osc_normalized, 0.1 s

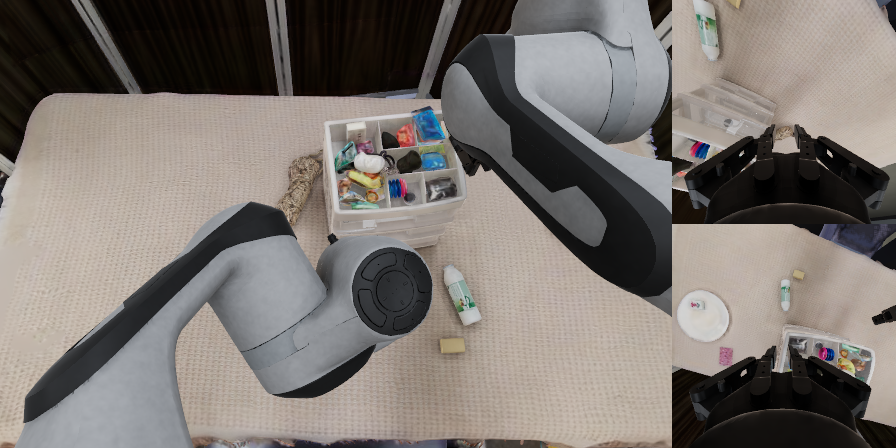R 568 -180 280, -7 -1 -100, -38 92 2, 20. L 420 24 203, 31 15 -94, -60 80 -7, 30. Camera 239 24 860, 35 0 -94, 6 -100 2

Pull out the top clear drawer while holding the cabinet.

[0.082, 0.029, -0.011, -0.003, 0.004, -0.087, 0.52, 0.036, -0.073, -0.031, 0.017, -0.027, -0.076, 0.28]
